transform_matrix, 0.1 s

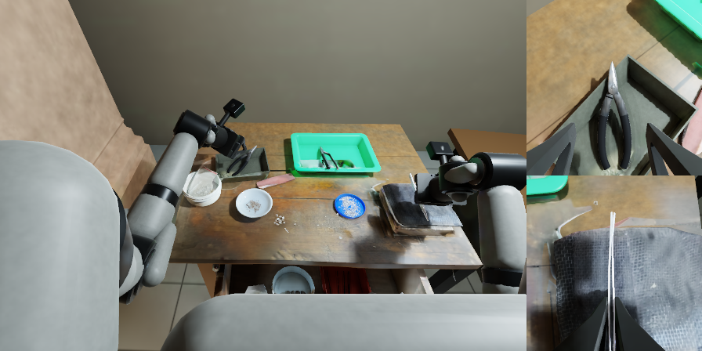R 482 -341 85, 52 -5 -86, -10 -100 0, 6. L 661 136 97, 53 -43 -73, -65 -76 -2, 57. Base. Camera 62 57 595, 69 0 -72, 0 -100 0
right matrix: 0.851 -0.099 0.516 0.482 -0.085 -0.995 -0.050 -0.341 0.518 -0.001 -0.855 0.085; gripper: 0.006
left matrix: 0.549 -0.646 0.530 0.661 -0.484 -0.763 -0.429 0.136 0.681 -0.021 -0.732 0.097; gripper: 0.057
base: 0.000 0.000 0.000

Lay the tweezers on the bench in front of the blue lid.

right matrix: 0.854 0.046 0.519 0.478 0.042 -0.999 0.021 -0.324 0.519 0.004 -0.855 0.083; gripper: 0.000
left matrix: 0.549 -0.647 0.530 0.661 -0.484 -0.763 -0.429 0.136 0.682 -0.021 -0.731 0.097; gripper: 0.058
